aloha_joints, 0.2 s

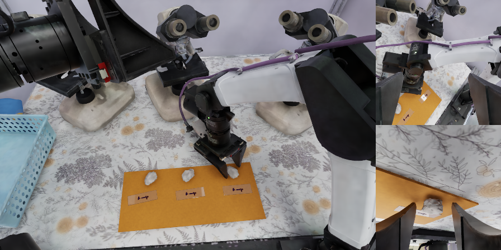R joints 38 118 77 -60 0 0, 225 -126 19, -14 -12 -98, 62 -79 1, 50. L joints -42 57 66 -15 13 -30, 217 42 398, 59 -80 -10, -67 -56 49, 87. Camera -47 -2 571, 61 -2 -79, -5 -100 -1
[-0.734, 0.987, 1.157, -0.268, 0.225, -0.520, 1.00, 0.666, 2.060, 1.345, -1.054, 0.002, 0.005, 0.57]

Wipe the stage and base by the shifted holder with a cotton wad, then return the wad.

[-0.734, 0.987, 1.157, -0.268, 0.225, -0.520, 1.00, 0.666, 2.060, 1.345, -1.054, 0.002, 0.005, 0.11]
